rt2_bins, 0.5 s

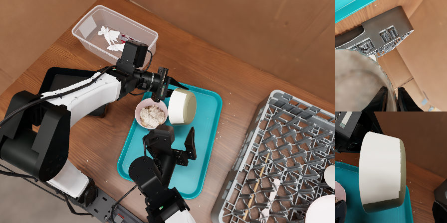R 298 105 190, 95 22 -22, 28 -89 35, 80. L 416 157 182, 45 -82 -35, 83 23 51, 8. Camera 133 27 773, 31 21 -93, 55 -84 -1

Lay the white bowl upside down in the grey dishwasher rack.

0 143 132 124 127 127 128 25 128 128 128 128 128 128 243
